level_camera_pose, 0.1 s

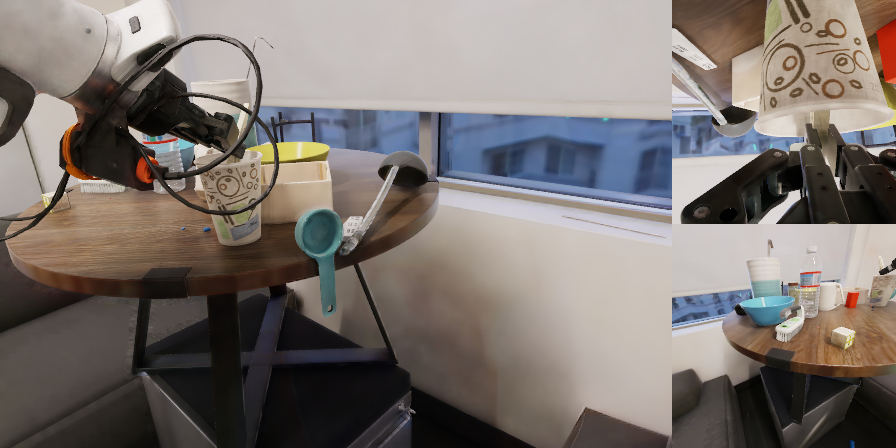R -142 107 584, 45 55 71, -83 -4 56, 10. Camera 233, -2 36 93, 100 5 0
R465527396545555571417496556010

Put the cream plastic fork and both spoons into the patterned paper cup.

R466529396545556570417497556008
